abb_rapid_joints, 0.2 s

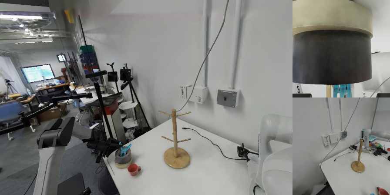R joints 55 131 82 -34 63 -97, 378 247 127, 76 -46 -45, 52 85 1, 19. Camera 213 -386 641, 51 79 -33, 81 -58 -13
MoveAbsJ [55.4,131.4,82.0,-33.9,63.0,-96.6], vmax, fine, tool0;
g_MoveTo 19.2;

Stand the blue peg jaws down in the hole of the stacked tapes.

MoveAbsJ [55.2,132.4,80.4,-33.6,61.8,-95.6], vmax, fine, tool0;
g_MoveTo 0.0;
